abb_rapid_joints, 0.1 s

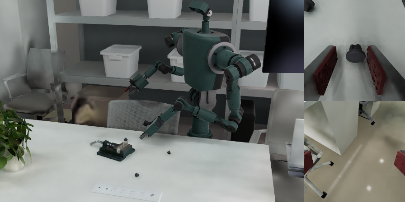R joints 69 -85 72 131 -20 -62 -158, 322 -429 111, 78 -3 -63, -4 -100 -1, 86. L joints -68 -111 143 -110 33 64 -1, 379 48 15, 56 -42 -71, -61 -80 0, 30. Camera 947 1738 870, -32 -88 -34, -94 34 0
T_ROB_R: MoveAbsJ [69.2,-85.0,71.6,131.3,-19.7,-61.8,-157.6], vmax, fine, tool0;
T_ROB_R: g_MoveTo 86.0;
T_ROB_L: MoveAbsJ [-67.6,-110.6,143.1,-109.8,32.7,64.2,-1.0], vmax, fine, tool0;
T_ROB_L: g_MoveTo 29.8;

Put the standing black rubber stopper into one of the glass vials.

T_ROB_L: MoveAbsJ [-67.8,-110.8,143.4,-110.0,32.4,65.6,-0.5], vmax, fine, tool0;
T_ROB_L: g_MoveTo 29.1;
